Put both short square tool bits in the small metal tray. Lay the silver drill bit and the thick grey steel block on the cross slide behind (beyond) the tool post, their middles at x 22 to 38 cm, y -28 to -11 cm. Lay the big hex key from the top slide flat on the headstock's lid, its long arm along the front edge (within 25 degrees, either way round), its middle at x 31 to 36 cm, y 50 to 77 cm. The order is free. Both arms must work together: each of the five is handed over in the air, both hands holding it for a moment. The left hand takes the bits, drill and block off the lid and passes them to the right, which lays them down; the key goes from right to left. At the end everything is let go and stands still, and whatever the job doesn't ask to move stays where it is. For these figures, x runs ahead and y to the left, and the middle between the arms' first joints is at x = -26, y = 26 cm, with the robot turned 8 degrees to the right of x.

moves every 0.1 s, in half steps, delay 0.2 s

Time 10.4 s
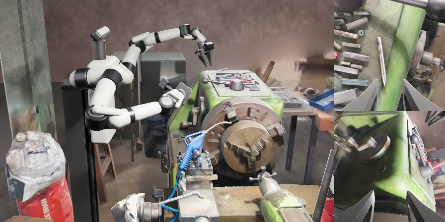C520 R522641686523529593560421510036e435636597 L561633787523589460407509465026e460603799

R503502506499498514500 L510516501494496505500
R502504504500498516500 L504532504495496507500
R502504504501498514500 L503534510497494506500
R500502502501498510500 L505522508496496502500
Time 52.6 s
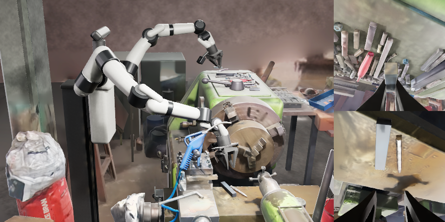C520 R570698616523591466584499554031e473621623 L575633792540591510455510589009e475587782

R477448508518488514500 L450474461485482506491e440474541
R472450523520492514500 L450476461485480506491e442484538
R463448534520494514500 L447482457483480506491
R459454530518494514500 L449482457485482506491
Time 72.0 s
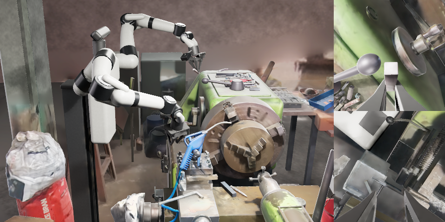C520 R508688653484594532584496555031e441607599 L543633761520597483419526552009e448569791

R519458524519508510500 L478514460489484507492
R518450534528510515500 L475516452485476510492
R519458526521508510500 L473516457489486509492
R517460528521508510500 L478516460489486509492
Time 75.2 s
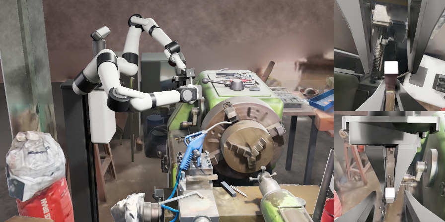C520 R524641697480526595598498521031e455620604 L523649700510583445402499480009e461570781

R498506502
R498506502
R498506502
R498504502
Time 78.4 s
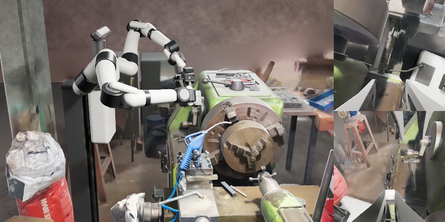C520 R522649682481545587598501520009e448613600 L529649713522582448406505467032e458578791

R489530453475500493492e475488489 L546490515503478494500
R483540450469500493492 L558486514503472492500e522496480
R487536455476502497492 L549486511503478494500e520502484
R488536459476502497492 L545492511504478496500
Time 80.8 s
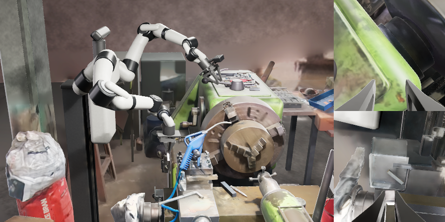C520 R504700646499600494599501513009e442613599 L568636722563575480445525420032e474581778

R491542491480500498492
R497548476467504491492e543528530 Le503514506
R489542489478502498492e537522524 Le503516506
R493542495480500498492
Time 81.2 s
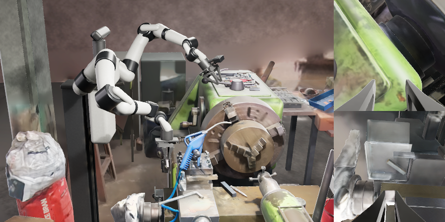C520 R500711642501597474600501510009e447619603 L568636722563575480445525420032e474582778

R508546479469502489492
R491546487476500497492
R485548496480500500492
R498552484473504493492
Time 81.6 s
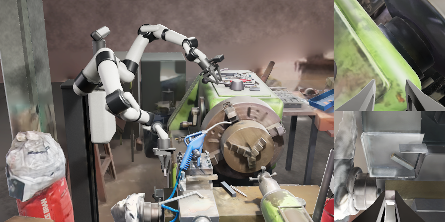C520 R495722640501591459600503509009e455626610 L568636722563575480445525420032e474583779

R497554486475502495492
R490552499486498499492
R502542496490500499492
R501536490490500499492 Le502512504
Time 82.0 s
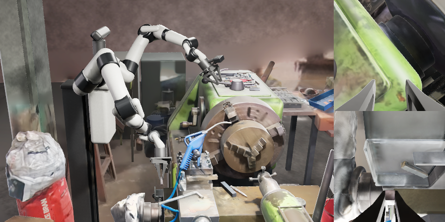C520 R495731638504584445600500507009e460633617 L568636722563575480445525420032e474583779

R497532494492500499492 Le503514506
R498522498
R502516496
R503516494496500498492
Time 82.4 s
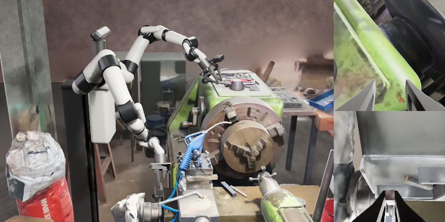C520 R494737636503581441600501506009e462639620 L568636722563575480445525420032e474584779

R501518494
R504516500e492520503
R504514498498498498492e490520501
R501516492
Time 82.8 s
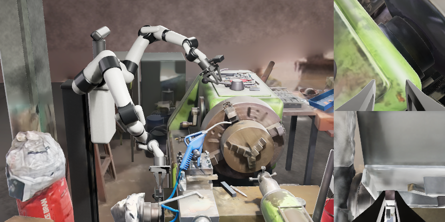C520 R494740636504580440600500507009e461642621 L568636722563575480445525420032e474585779

R499512490
R504506496 Le502512504
R508502495 Le502512504
R508500495
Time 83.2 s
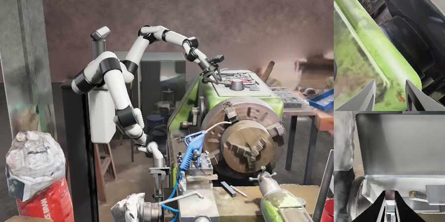C520 R493742636504579439600500506009e460644622 L568636722563575480445525421032e475585779

R506500495
R506500495
R506500495
hold
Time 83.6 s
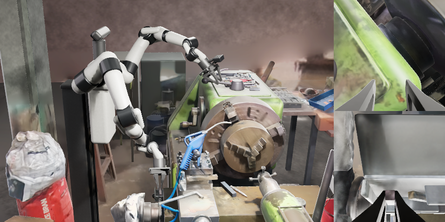C520 R494742636504579439600500507009e460644622 L568636722563575480445525420032e475586780

hold
hold
hold
hold
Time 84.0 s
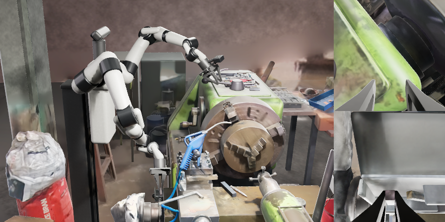C520 R494742635504579439600500507009e460644622 L568636722563575480445525420032e475586780

hold
R500500500498500500515
R500500500498500500515
R500500500500500500513
R499500506
R498500502
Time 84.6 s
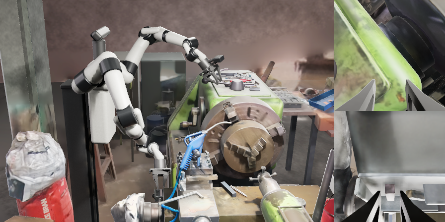C520 R494742634504579438600500507022e460644622 L568636722563575480445525420032e475586780

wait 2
R498470504
R499442506
R501422492510508497500
R501418468519516494500
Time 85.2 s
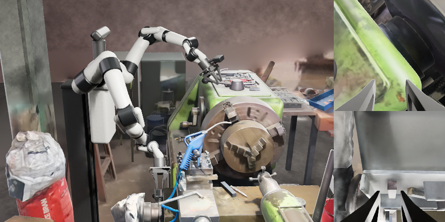C520 R494737637504580440600501508022e459640619 L568636722563575480445525420032e475586780

R491430449525522493500
R488446443526524495500
R478460446528524497500
R470468449530522499500
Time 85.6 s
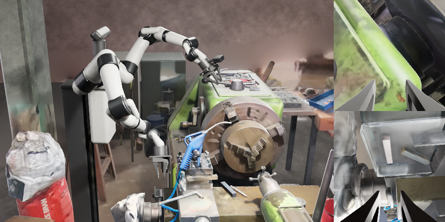C520 R495721631503589454600494494022e450629607 L568636722563575480445525420032e475586780

R472470449530522499500
R472472449530522499500
R471474451530520497500
R472474449528520497500
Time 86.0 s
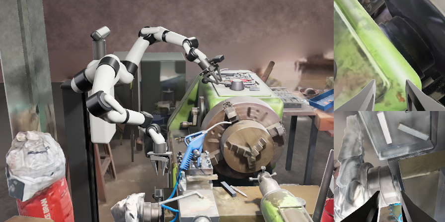C520 R493714622501597476597494477022e434619597 L568636722563575480445525420032e475586780

R476474444528522495500
R486470441527524491500
R493472430525526489500
R498470424523526488500
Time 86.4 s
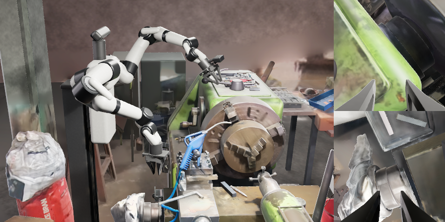C520 R489709615503600499593497463022e425604595 L568636722563575480445525420032e475586780

R504470423523524486500
R504474423520524484500
R500482422520526484500
R500484426522526484500
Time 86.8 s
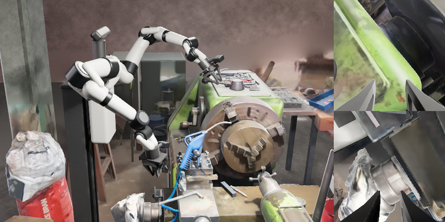C520 R490703600514598515585495447022e420593597 L568636722563575480445525420032e475586780

R501490450511518491500
R501492452511516491500
R506494447518520484500
R498498444511518489500
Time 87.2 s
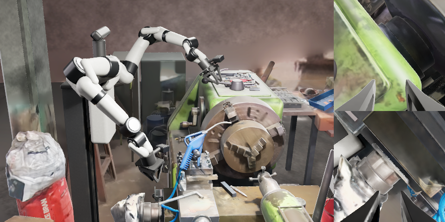C520 R492700590527593524576495436022e419591598 L568636722563575480445525420032e475586780

R495500450513518491500
R505496451521520486500
R498500446511518491500
R497500454511514491500
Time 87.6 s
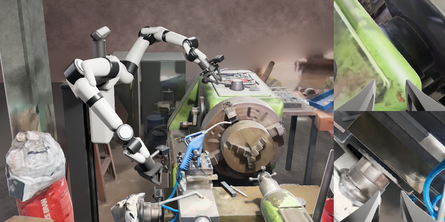C520 R493699577540587529566495425022e419593597 L568636722563575480445525420032e475586780

R506498463517514486500
R501502450513518489500
R501502474507510493500
R504500485508506495500
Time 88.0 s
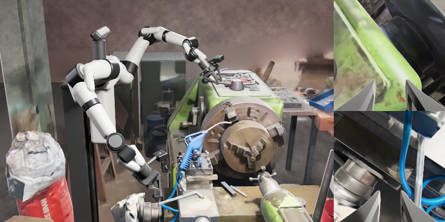C520 R493698567549582530557496418022e421597596 L568636722563575480445525420032e475586780

R504498481509508493500
R501500472507510493500
R502500478506506495500
R503500486506504495500
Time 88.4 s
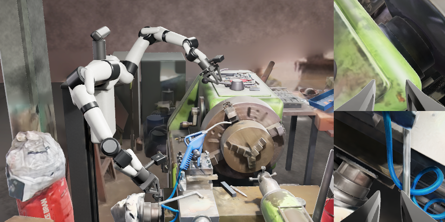C520 R492698563554578531552499415022e422599595 L568636722563575480445525420032e475586780

R507496487503506494500
R506496485503506494500
R506496483505506493500
R503498486504504496500
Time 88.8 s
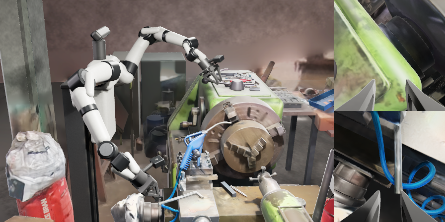C520 R493698560557576532549500413022e422601595 L568636722563575480445525420032e475586780

R503498494
R506496499
R506496497
R504496498
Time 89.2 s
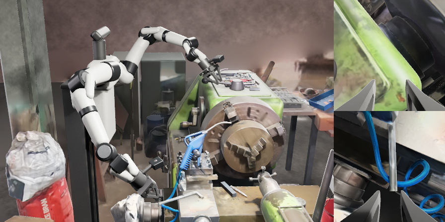C520 R493698559558575532548501412022e423602595 L568636722563575480445525420032e475586780

R504496498
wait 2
R506502501
R511506505
R511510507
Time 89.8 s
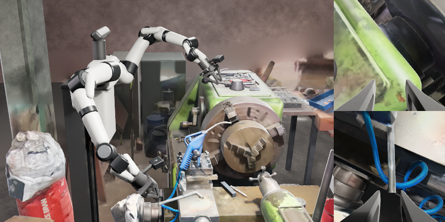C520 R493698558559574532548500412023e423603595 L568636722563575480445525420032e475586780

R511510505
R510510503
R508512503
R508512503498500502500
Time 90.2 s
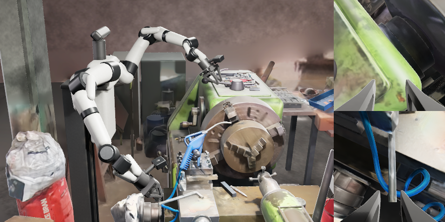C520 R496699560560573533548500413023e423604594 L568636722563575480445525420032e475586780

R506510501
R508508501
R506510499
R508510501498500502500
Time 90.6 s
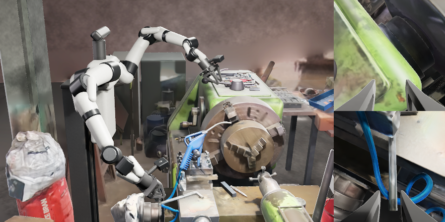C520 R498701561559573534549501413023e424606594 L568636722563575480445525420032e475586780

R510512501
R510512501
R508512503
R508512503498498502500
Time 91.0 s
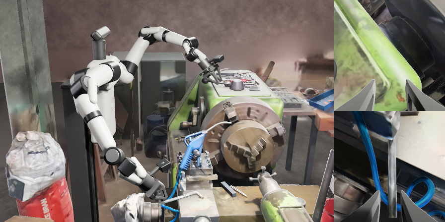C520 R500702562559573534549501413023e425607594 L568636722563575480445525420032e475586780

R510510503
R506508501
R502512502
R504512502
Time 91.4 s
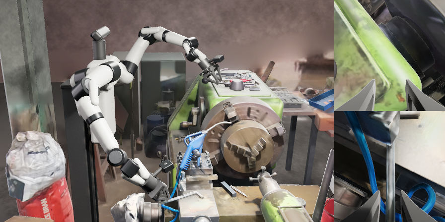C520 R502704564559573534550500413023e426609594 L568636722563575480445525420032e475586780

R506514501
R506514501
R508514501
R504512500
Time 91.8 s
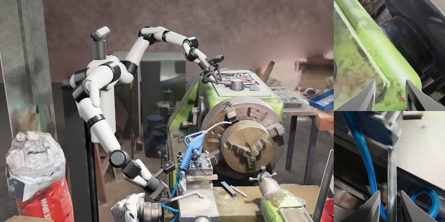C520 R504705564559573535550501414023e426611594 L568636722563575480445525420032e475586780

R500512500
R498512496
R495510494
R496508496
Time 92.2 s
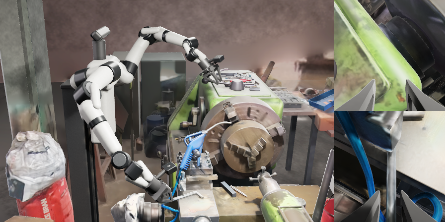C520 R505707565559573535550500414023e427612594 L568636722563575480445525420032e475586780

R496504496
R498504498
R498504498
R498504498
R498504498
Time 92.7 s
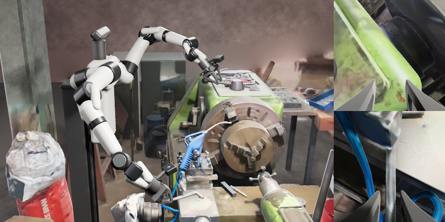C520 R505707565559573534550500414023e427613594 L568636722563575480445525420032e475586780

hold
hold
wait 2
R500500500500500500478
R500500500500500500478
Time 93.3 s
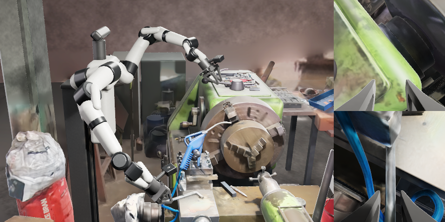C520 R505708564558574534550500413023e427613594 L568636722563575480445525420032e475586780

R500500500500500500490
R500500500500500500490
R500500500500500500490
R485488488500506500490
R469478477500512500490
R452474461500522500490
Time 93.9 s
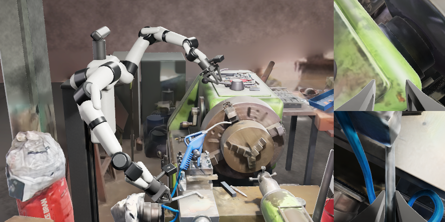C520 R504708564559574533549500413011e426611594 L568636722563575480445525420032e475586780

R445476458500528500490
R460480468500522498490
R458472484500510496490
R449464495
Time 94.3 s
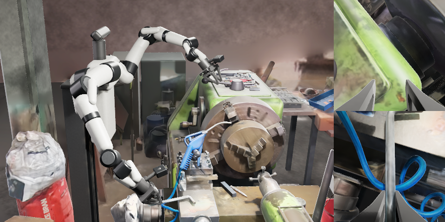C520 R493705556561576523533501406011e423605594 L568636722563575480445525420032e475586780

R437458493
R459466490
R462450520501490494490
R449432552505480491490
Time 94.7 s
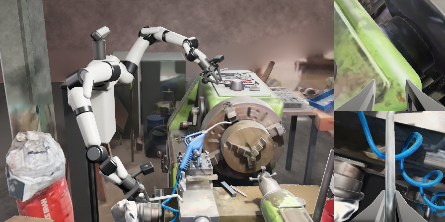C520 R481701554561576521532501405011e420598596 L568636722563575480445525420032e475586780

R458434559505478491490
R481442552503480492490
R501450566505478489490
R503464552505482489490e503472510
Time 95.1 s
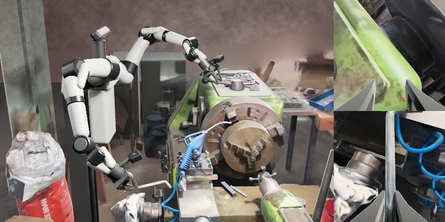C520 R473690564561573532544502410011e416590599 L568636722563575480445525420032e475586780

R497470549503484494490e505474510
R496470557506484495490
R503460570507480491490
R503468550503484492490
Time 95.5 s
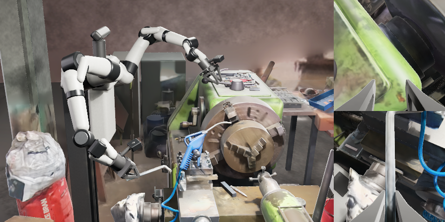C520 R474684576560568542555503417011e416584601 L568636722563575480445525420032e475586780

R509470549503486492490
R512466561505484491490
R518460573505480491490
R513470549503486494490
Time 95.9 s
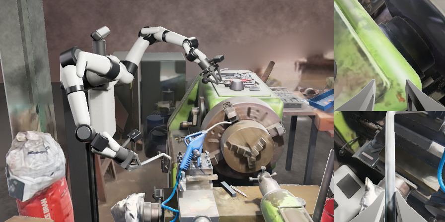C520 R476679587557564551564503423011e414580603 L568636722563575480445525420032e475586780

R519472546503490494490
R526472556503488494490
R535466569505486493490
R527474541501490494490
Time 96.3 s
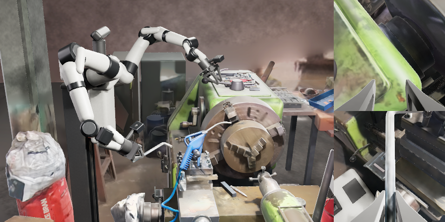C520 R479675599554561558571503430011e413577605 L568636722563575480445525420032e475586780

R532478539502492496490e507486505
R541478546502494496490e509488505
R551476561504494496490
R530486539
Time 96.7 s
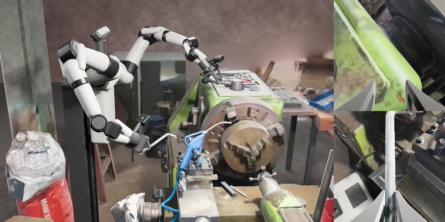C520 R486670608552559562576501435011e413576606 L568636722563575480445525420032e475586780

R540482536502496496490
R553482543
R562478556504496496490
R543482542
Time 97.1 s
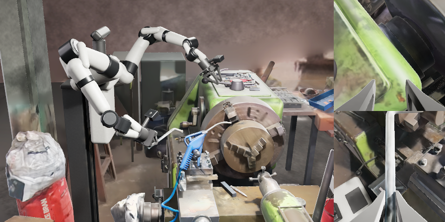C520 R494669615551559563577502436011e413575606 L568636722563575480445525420032e475586780

R540484540502498496490
R547484549
R555478565504496496490
R539482548506496497490
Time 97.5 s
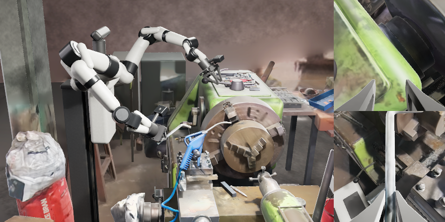C520 R503667623550559563578501437011e415577604 L568636722563575480445525420032e475586780

R535484547
R540484556
R548478573506496495490
R532482553506496495490
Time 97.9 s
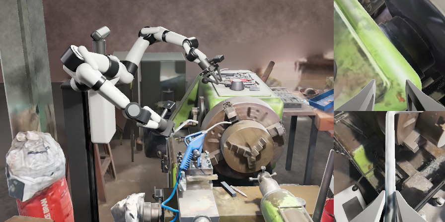C520 R511665632550559564578501438011e416581601 L568636722563575480445525420032e475586780

R530484551
R534486559
R540478578506496495490
R526482560506496497490
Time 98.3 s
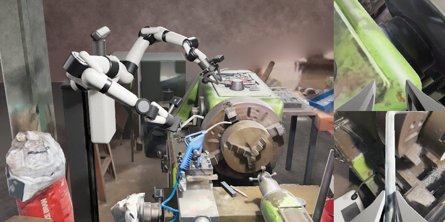C520 R518664642550558564579501439011e419587598 L568636722563575480445525420032e475586780

R526484556
R531484563502498500490
R535478583506494497490
R523480564506494495490
